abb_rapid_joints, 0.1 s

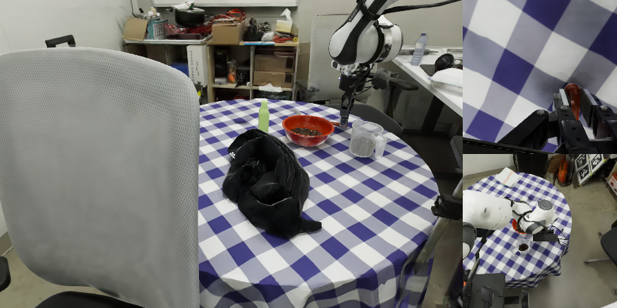R joints -46 64 -7 -82 11 145 -52, 427 -541 36, -1 1 -100, 9 100 1, 18. Camera 401 402 439, 37 -77 -52, -90 -43 -1
MoveAbsJ [-45.6,64.1,-7.2,-81.8,10.6,144.7,-51.8], vmax, fine, tool0;
g_MoveTo 17.9;

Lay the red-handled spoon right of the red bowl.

MoveAbsJ [-46.5,66.5,-6.6,-78.3,10.3,144.4,-53.5], vmax, fine, tool0;
g_MoveTo 0.1;
